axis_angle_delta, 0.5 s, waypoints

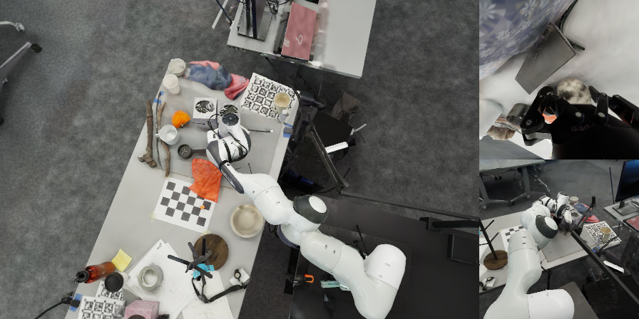R 671 -401 33, 9 18 -98, -91 42 0, 77. Camera 503 -60 1437, 6 -23 -97, -97 -23 0

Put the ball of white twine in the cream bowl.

position: -1.6 0.3 5.8; rotation: 0.16 0.16 -0.98 1.9; gripper: 3.7
